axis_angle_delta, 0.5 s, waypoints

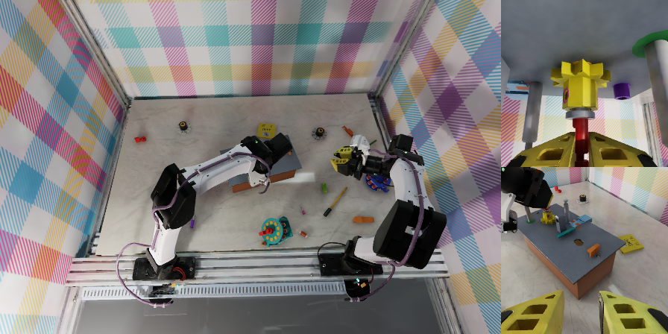R 289 -256 210, 45 84 -30, 88 -47 0, 23. L 344 36 156, 63 30 -72, -43 91 0, 7. Camera -162 21 959, 49 -1 -87, -2 -100 -1

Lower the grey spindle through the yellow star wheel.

right position: -0.5 1.8 -2.0; rotation: -0.17 0.98 0.05 9.7; gripper: 2.4
left position: 0.0 -0.1 0.0; rotation: -0.06 -0.72 -0.69 0.7; gripper: 2.2
